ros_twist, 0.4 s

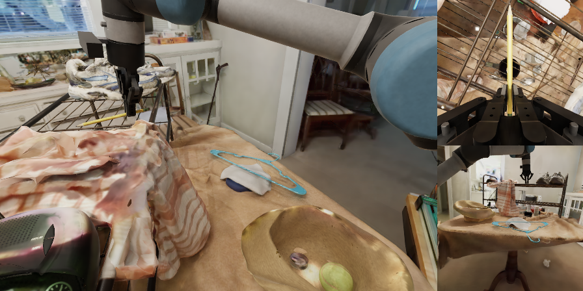R 829 220 336, 20 5 -98, 91 -39 17, 7. Camera 381 525 523, 45 -72 -52, -85 -52 -2

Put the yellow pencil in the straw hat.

twist: {linear: {x: -0.210, y: -0.010, z: 0.082}, angular: {x: 0.05, y: 0.20, z: -0.61}}
gripper: {position: 0.000}
